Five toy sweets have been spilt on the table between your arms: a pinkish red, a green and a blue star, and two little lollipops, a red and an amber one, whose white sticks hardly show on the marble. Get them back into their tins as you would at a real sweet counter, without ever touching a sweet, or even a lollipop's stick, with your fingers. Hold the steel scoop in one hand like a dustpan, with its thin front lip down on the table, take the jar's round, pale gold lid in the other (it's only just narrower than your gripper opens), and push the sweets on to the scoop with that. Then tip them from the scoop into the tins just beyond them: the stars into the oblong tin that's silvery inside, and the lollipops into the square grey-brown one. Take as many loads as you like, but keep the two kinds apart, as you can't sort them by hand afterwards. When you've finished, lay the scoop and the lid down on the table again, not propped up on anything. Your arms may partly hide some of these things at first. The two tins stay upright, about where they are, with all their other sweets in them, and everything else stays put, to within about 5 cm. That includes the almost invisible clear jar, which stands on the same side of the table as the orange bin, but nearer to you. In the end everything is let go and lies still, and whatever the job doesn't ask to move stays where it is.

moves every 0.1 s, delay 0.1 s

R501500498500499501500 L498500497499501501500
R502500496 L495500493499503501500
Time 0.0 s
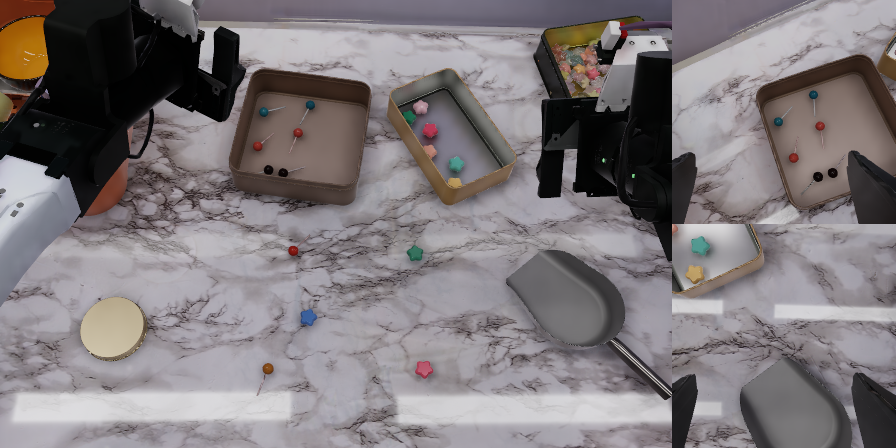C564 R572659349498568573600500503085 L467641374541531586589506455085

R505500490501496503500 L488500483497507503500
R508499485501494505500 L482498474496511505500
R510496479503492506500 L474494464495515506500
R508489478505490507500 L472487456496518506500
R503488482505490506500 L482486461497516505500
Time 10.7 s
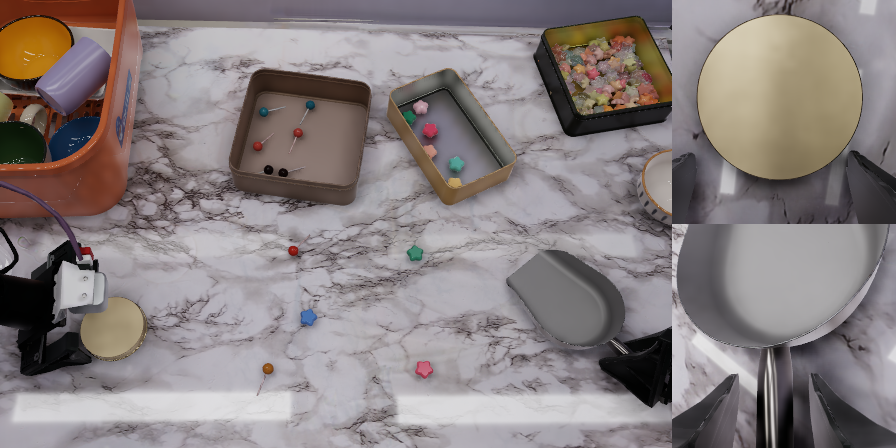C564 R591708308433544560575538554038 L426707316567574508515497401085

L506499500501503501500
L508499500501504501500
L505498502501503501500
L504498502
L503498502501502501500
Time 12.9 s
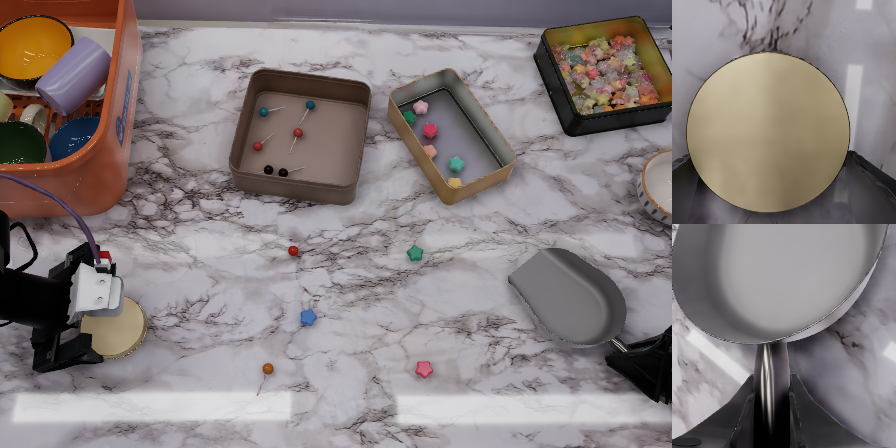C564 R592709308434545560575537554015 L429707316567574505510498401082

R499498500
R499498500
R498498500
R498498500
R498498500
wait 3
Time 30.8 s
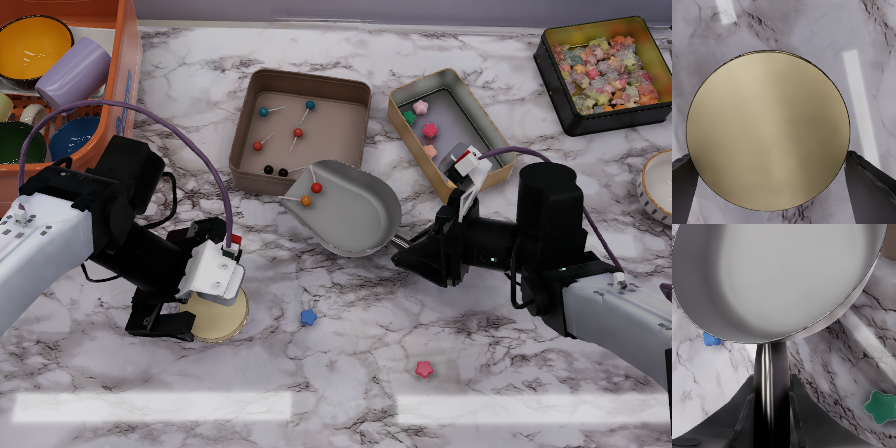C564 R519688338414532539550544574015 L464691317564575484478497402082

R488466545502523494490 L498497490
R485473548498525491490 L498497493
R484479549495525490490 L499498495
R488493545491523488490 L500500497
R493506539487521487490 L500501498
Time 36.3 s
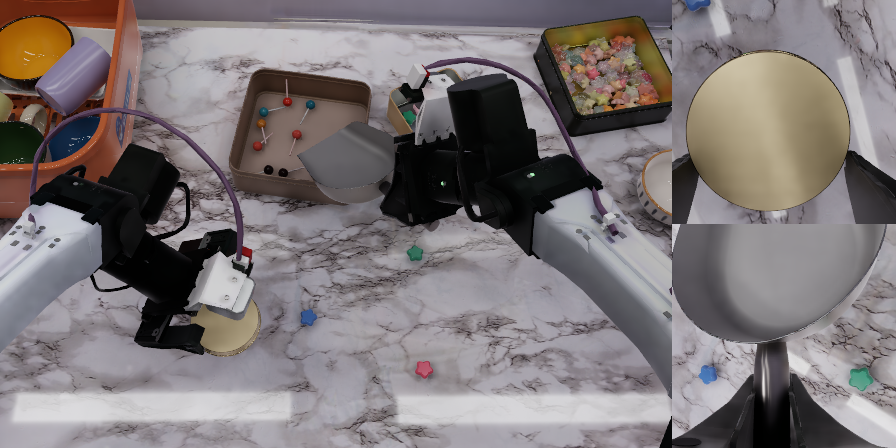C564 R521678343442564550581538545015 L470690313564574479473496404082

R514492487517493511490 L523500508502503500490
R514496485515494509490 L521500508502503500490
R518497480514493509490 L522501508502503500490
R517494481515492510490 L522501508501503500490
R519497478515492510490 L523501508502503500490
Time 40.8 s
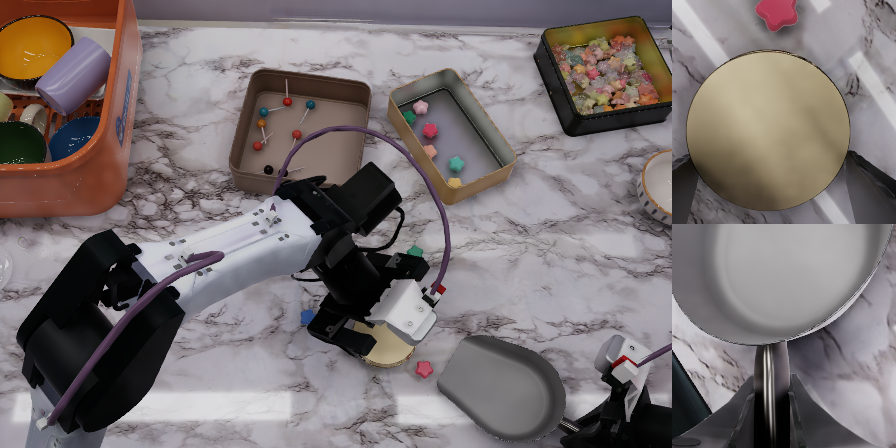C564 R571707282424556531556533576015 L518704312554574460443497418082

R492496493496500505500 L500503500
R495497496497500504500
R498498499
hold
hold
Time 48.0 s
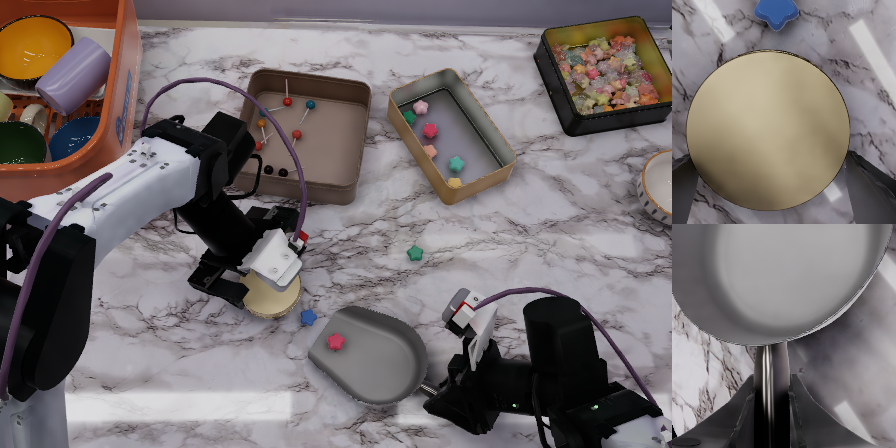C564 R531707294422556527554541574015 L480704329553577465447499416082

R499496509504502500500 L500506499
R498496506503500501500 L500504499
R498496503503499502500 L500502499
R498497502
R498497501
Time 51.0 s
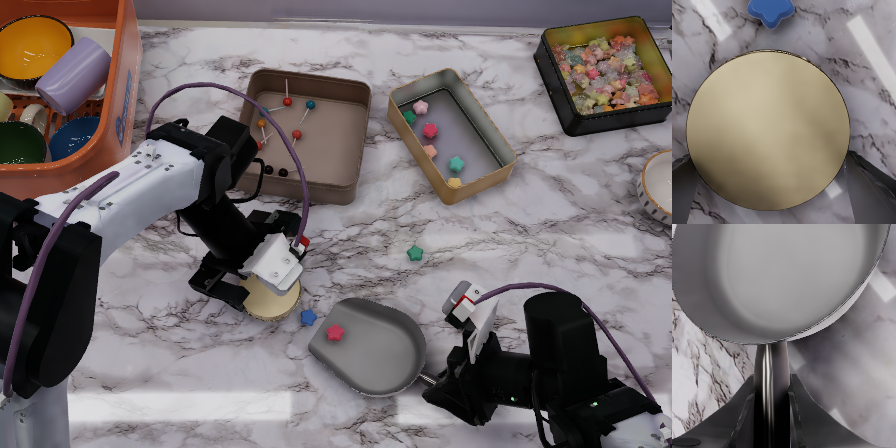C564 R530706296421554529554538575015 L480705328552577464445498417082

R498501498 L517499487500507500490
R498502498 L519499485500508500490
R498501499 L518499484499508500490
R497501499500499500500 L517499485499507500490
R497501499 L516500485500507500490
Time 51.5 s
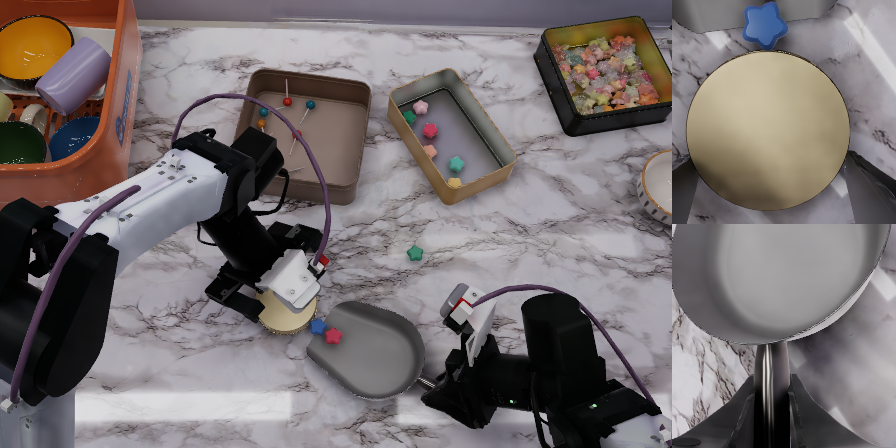C564 R530706295421555528553538576015 L487705322548577459437498423082

R498501499500499500490 L514499486500506500490
R497501499 L513500487500506500490
R498501500 L501495499499503500490
R498501500 L491490510498501499490
R499501500501500502490 L486479519498497499490
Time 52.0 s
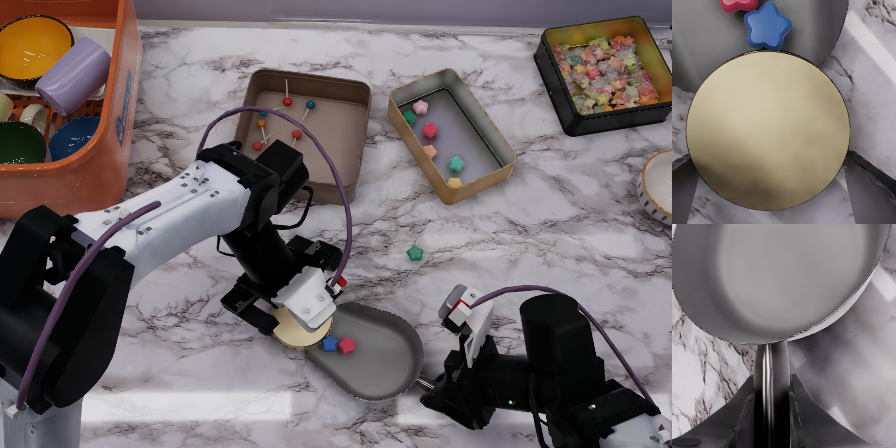C564 R530706295421555527553538576015 L490705319545577455432498427082

R500500499503500505490 L486468527499493499490
R506494503505499509490 L495462524499486499490
R511487507507499513490 L505460518498481499490
R520476517509498515490 L512467512497478500490
R523468523512496516490 L517468512498475499490
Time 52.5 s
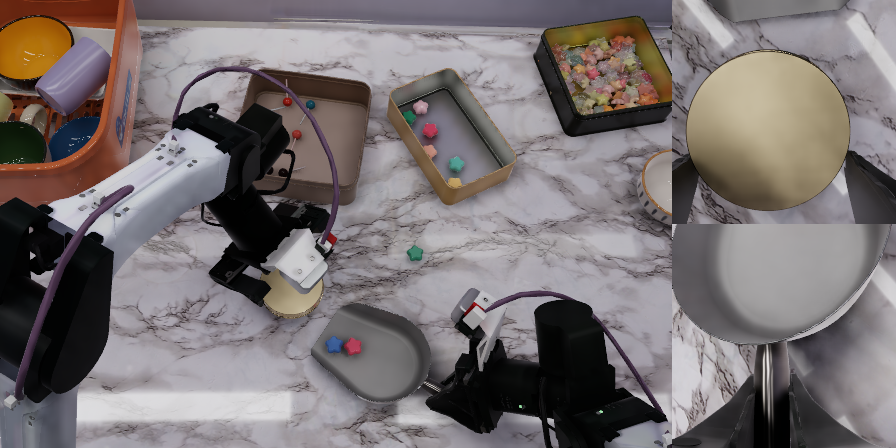C564 R535705296418547532552542574015 L488698327550578462446494416082

R518469520512493514490 L519469514501479497490
R518468521511490512490 L523472518503477495490
R520470521509489511490 L525477518504476495490
R516476514506490509490 L522481515503480495490
R517482513505492507490 L522483516503479495490
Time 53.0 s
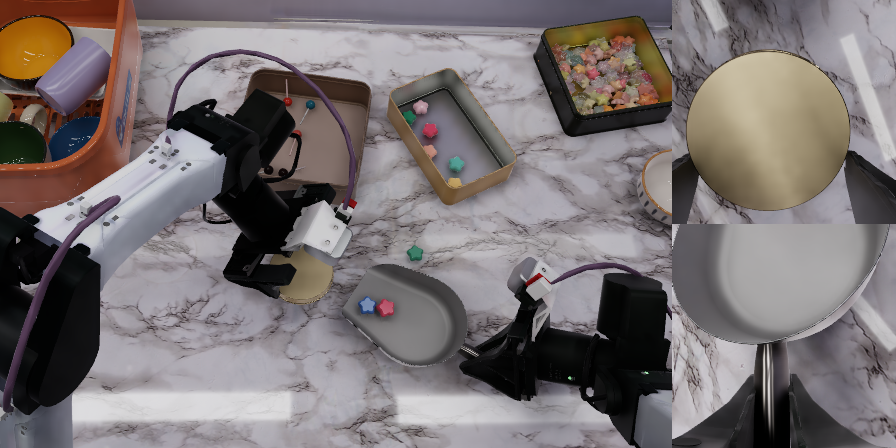C564 R544698306413536534548540579015 L492694331557578474467493406082

R515487508503491505490 L523484519504476496490
R519488512502492505490 L525484521505473497490
R524488517502494505490 L526483523506471497490
R526490517501494505490 L528482526507470497490
R527493517500493505490 L527483528507469497490
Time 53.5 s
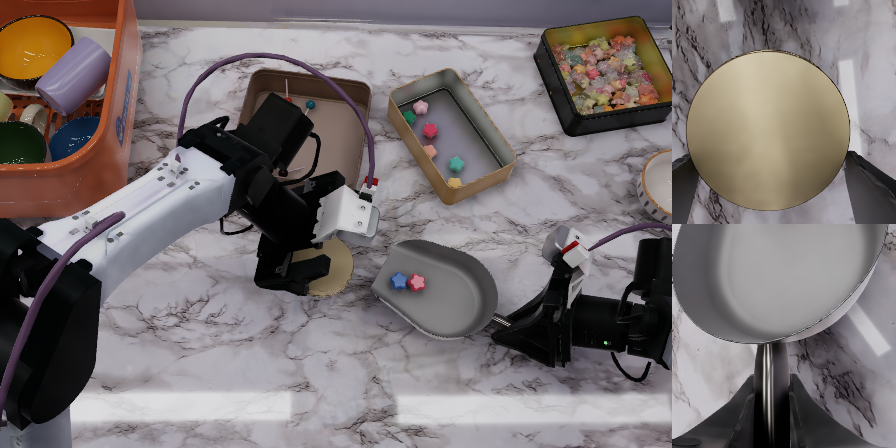C564 R554697314412536530543537582015 L499695334561579489493492401082

R519493511500494505490 L521483525507476496490
R519495510499495504490 L521485525507476496490
R521496510498496503490 L521488525507476496490
R519496511497497503490 L519488523507479496490
R523505513495498499490 L522495523507481496490
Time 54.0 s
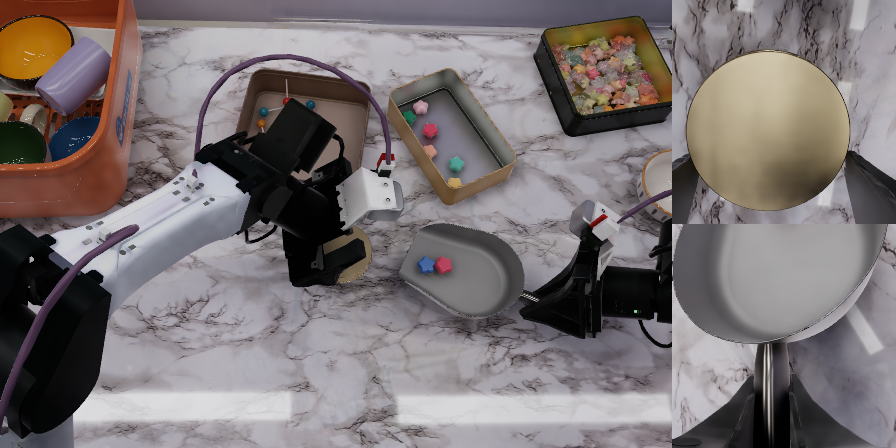C564 R564698323410536526539535585015 L505696338560580506519493402082

R519511508493497496490 L521502523507482496490
R519513508492497494490 L520508523506483497490
R515510505493499495490 L517510519505487498490
R511507500492500495490 L515512518504490498490
R506504498492500495490 L514510517505492497490
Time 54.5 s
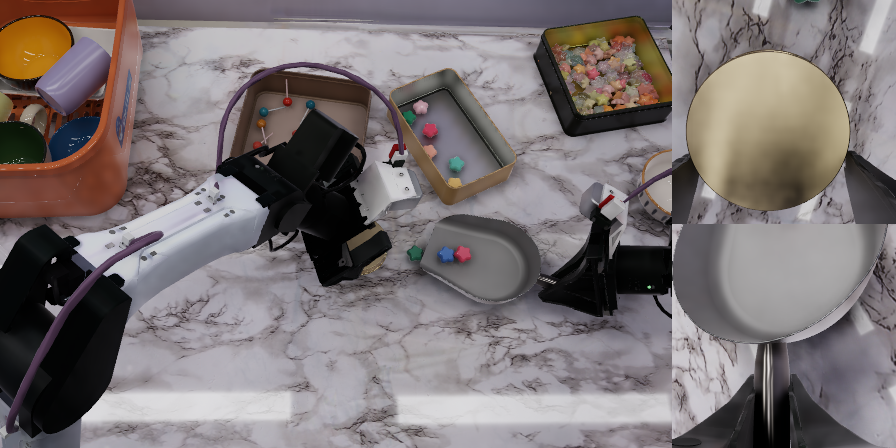C564 R570704327413544522539535585015 L509699341558580516534495406082

R505504500492500495490 L515508517506493497490
R504503501493501495490 L515508516506494497490
R503503500493501496490 L514506514505496497490
R500503499493501497490 L513505514505497497490
R498501498494501498490 L513504514505497497490
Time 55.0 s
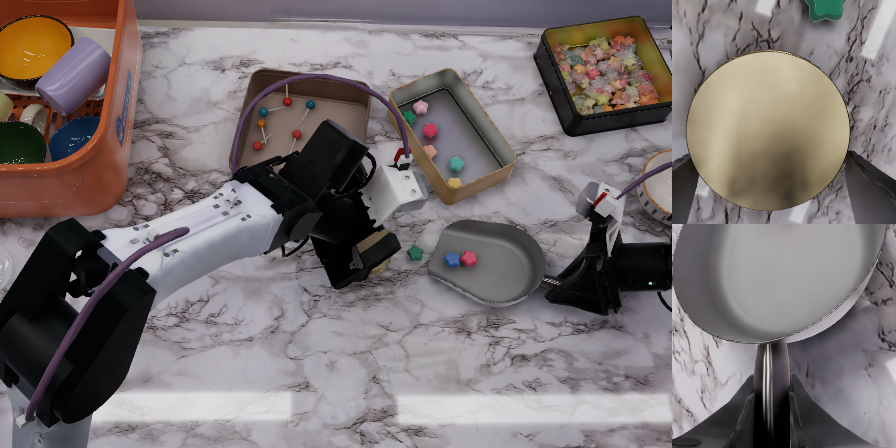C564 R572706328416551521542535584015 L512704343557580519538495407082

R498501498494501498490 L513503514506497497490
R499501498494500497490 L514501513506498497490
R500501497495500497508 L513498513506498496490
R501500496495500498500 L511496512505498497490
R501500496495500498500 L510496512505498497490
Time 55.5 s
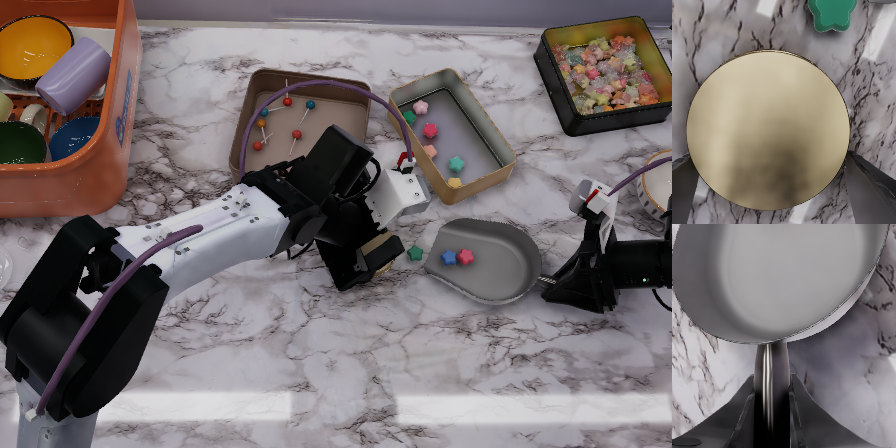C564 R571706328417552520543535583015 L513706343557580520538496408082

R501499496495500499500 L509496511505498497490
R501499496496501499500 L509496511505498497490
R500498496496500499500 L509496511505498497490
R500498496496500500500 L508496510504498497490
R499497497 L506495508503499498490
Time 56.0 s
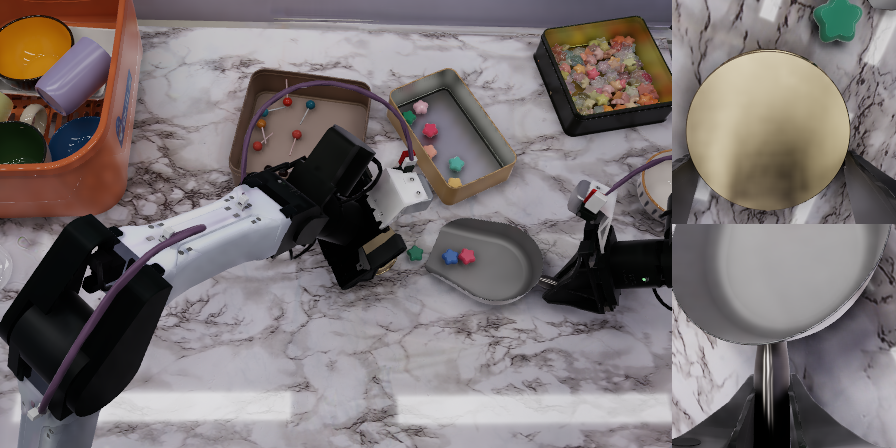C564 R572707328418555519543537582015 L514706345558578522539497408082

R499498498 L504495506
R498499498 L503495505
R498500498 L503495504
R499500499 L502496502
L501497501
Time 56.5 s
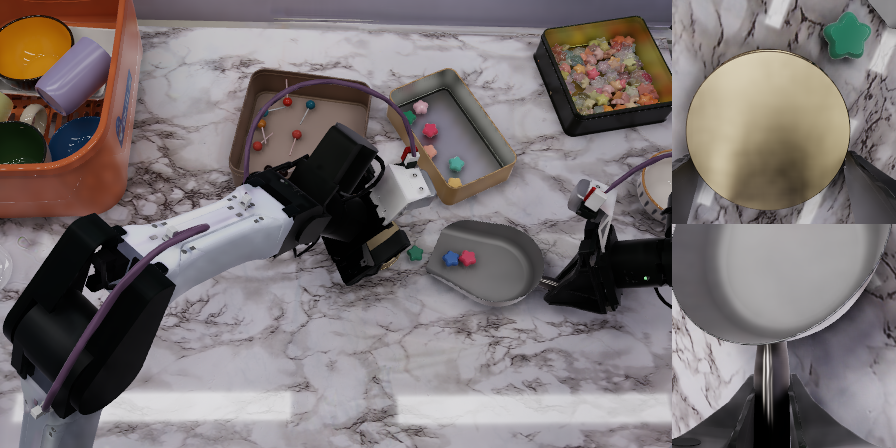C564 R572706327418555518543538582015 L515706346559577524540498408082

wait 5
R495500500 L501500497
R492500500501498501500 L502500495
R488500499501496501500 L505500493500502500490
R486500499501495501500 L507500491
R485500499501495501500 L508500489500503500490
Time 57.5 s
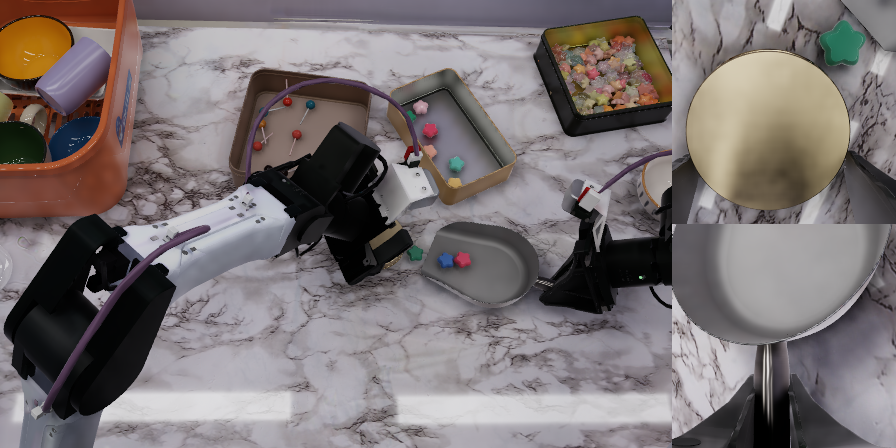C564 R569706327417555514540539583015 L517705345559577523538498408082

R485500499501495501500 L508500489500503500490
R486500499501495501500 L507500490
R486500499501496501500 L507500490500503500490
R488500499501496501490 L506500491
R489500499501497501490 L505500492
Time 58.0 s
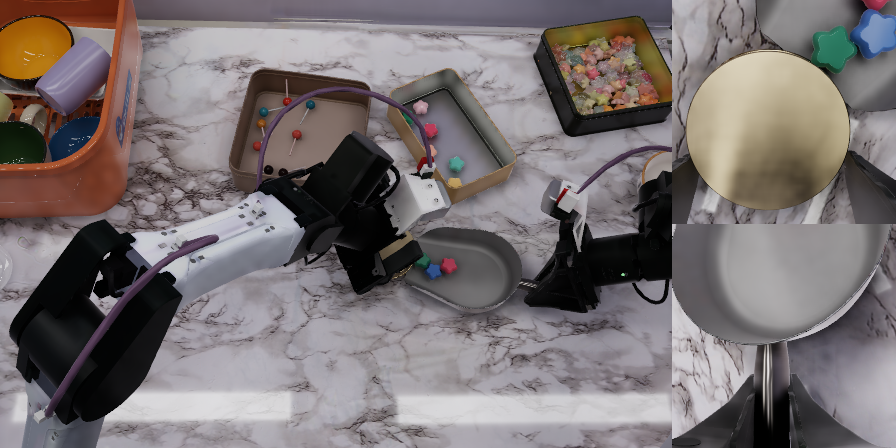C564 R564706326417555509535539585015 L520705342560577521535498406082

R493500499 L495496500
R496500500 L485491508
R498500500501500503490 L473482510500501500490
R499500500502500505490 L463473510
R499499500502500506490 L461466508500503500490
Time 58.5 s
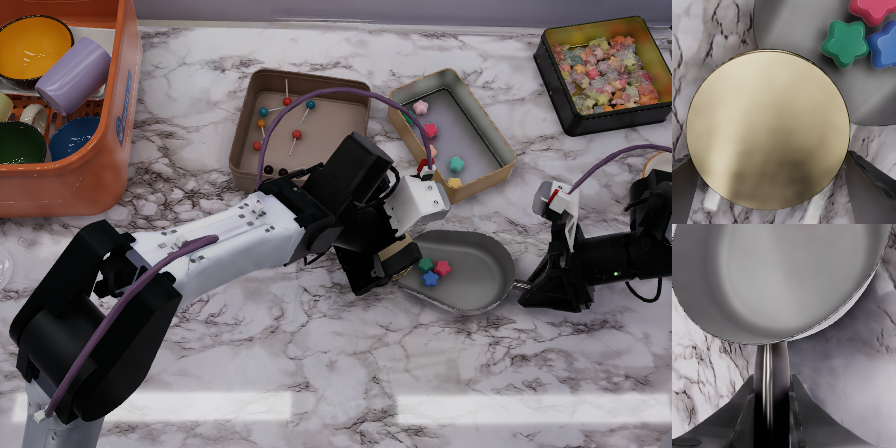C564 R563706326416554508533538586015 L514705344558579521536498407082

R501495501503501510490 L460459498501504499490
R501490501504503512490 L461459488501506498490
R503485504505505515490 L458464480500507498490
R502484505505505513490 L465477480498506499490
R501480507505507513490 L461488479497506500490
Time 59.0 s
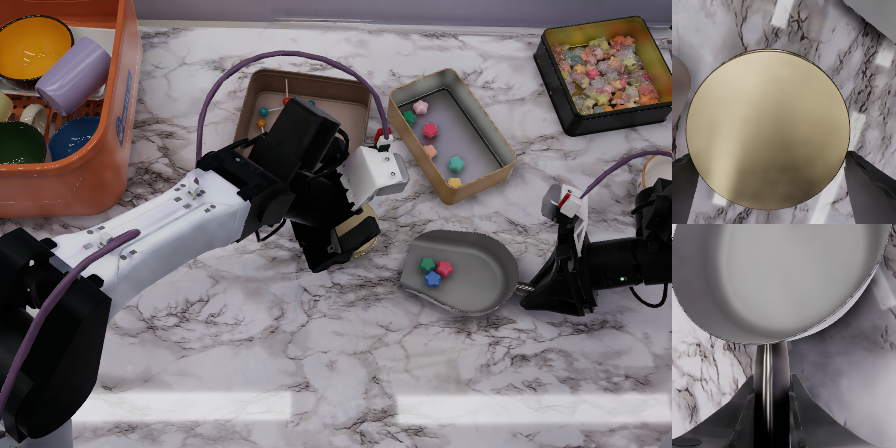C564 R564705326413547510531539586015 L503692345560577522534500406082

R501476509506509514490 L459495477497506501490
R503471512506512515490 L451499472497506501490
R503474510506511513490 L461496477498505500490
R502472510506511511490 L462493479499506498490
R501470510506512509490 L463494478499507498490
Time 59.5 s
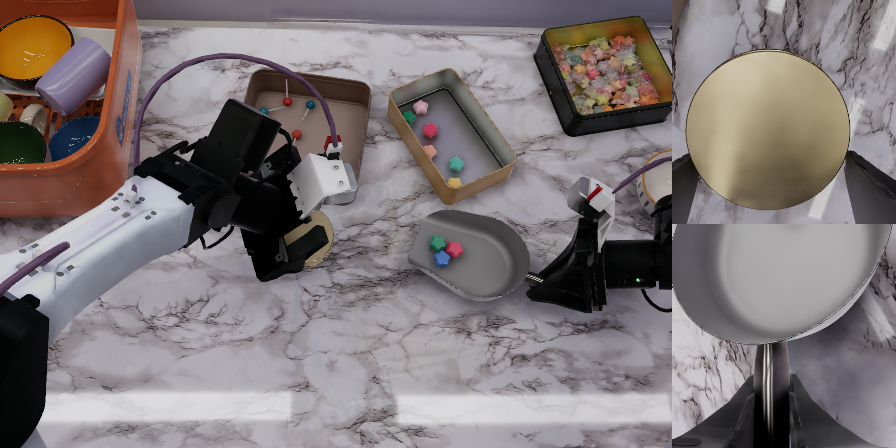C564 R565701328409538519535541584015 L489691341560578520532500405082

R502467512506514508490 L455499473498507499490
R502470512506512506490 L462499475498506499490
R503472513506512506490 L463498475498506499490
R503474514505512505490 L463498474498507498490
R504474513505513505490 L456501471497507498490
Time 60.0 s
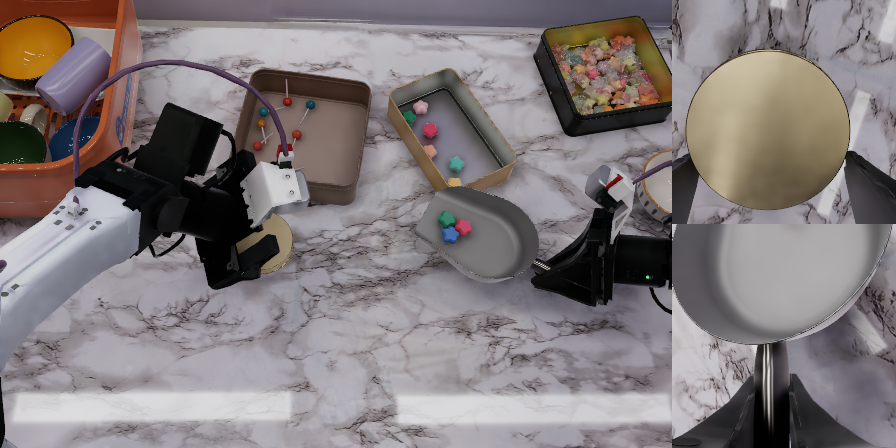C564 R566695330412535530544541580015 L475690338560578519529501404082

R504475513505511504490 L464501473497506498490
R504474515506511504490 L466500472497506498490
R504474516506512504490 L467501470497507498490
R503474515506513504490 L460502467496507498490
R503475514507510503490 L467501470496506498490
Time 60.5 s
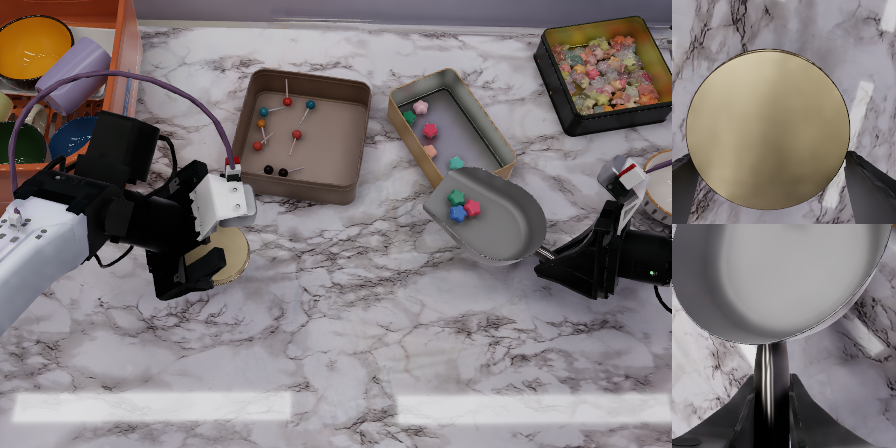C564 R566689332416534543554544572015 L458690333560578518528501404082

R504474518507510501490 L469502468496506497490
R504476519506511500490 L469503465496507496490
R504477518505513499490 L462505463496506496490
R505480516506512498490 L471503467496506496490
R504481520506513496490 L475505466496507496490
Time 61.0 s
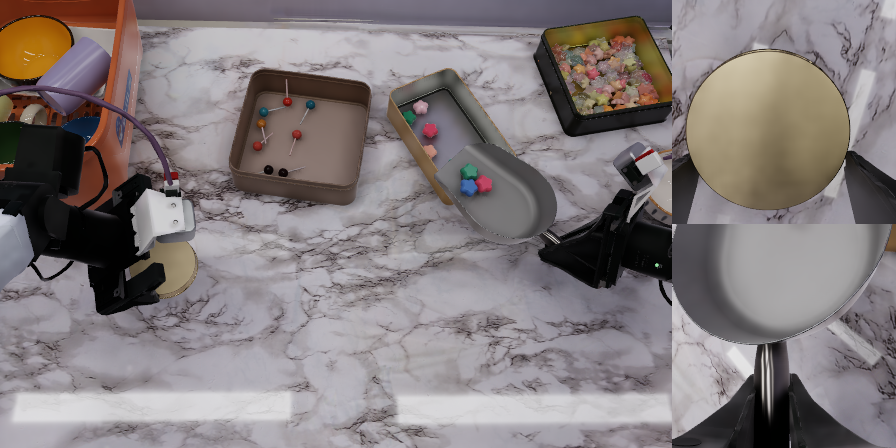C564 R567684335421533552562545565015 L444691329559579518527502404082

R504483523505514495490 L475508464496508496490
R504484525503517494490 L468511462496507495490
R505485521504514494490 L476509466496505495490
R506489523503515492490 L483515466496507494490
R506494525500516491490 L487522465495509494490
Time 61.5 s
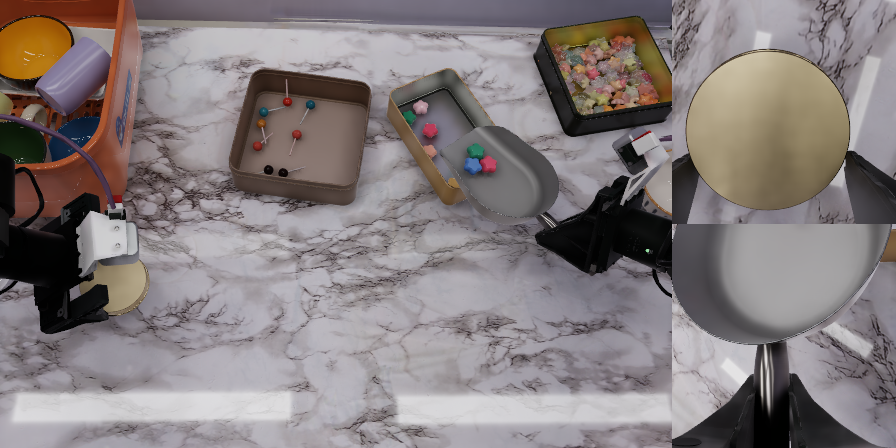C564 R566683340431540560572546552015 L430693324559579517522504403082

R505496525500515490490 L489524466494508493490
R505495527498514488490 L494528469494508494490
R508494529496513487490 L504529473495509494490
R508487530493510485490 L514528477495510494490
R508486527489507484490 L516527482496509495490
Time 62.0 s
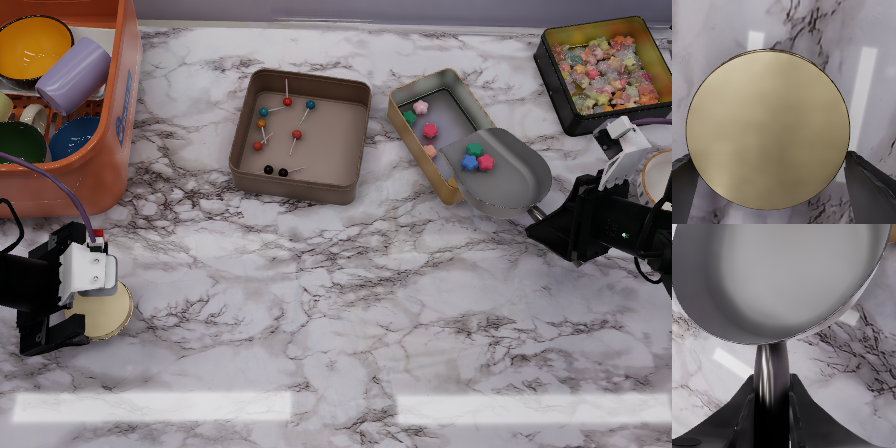C564 R565685344441554561581543540015 L426702319561579510515501401082

R506484523486506484490 L515518486497506495490
R505483518484504484490 L513511487497504495490
R503483516483503484490 L510505487497502495490
R503484515483503484490 L509504486496501495490
R503485513484502484490 L509504484495501495490
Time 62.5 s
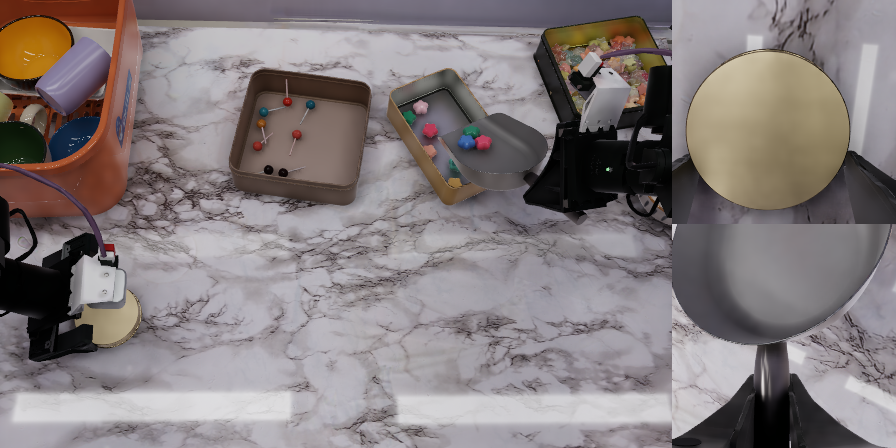C564 R563678352451574547587539530015 L427706319561579509511502401082

R503486511485502485490 L510504484495501495490
R505490507490502488490 L509503485495501495490
R506491506492503490490 L508501488496501496490
R506492505493503491490 L506500492497500497490
R505490510495502492490 L504499494498500498490
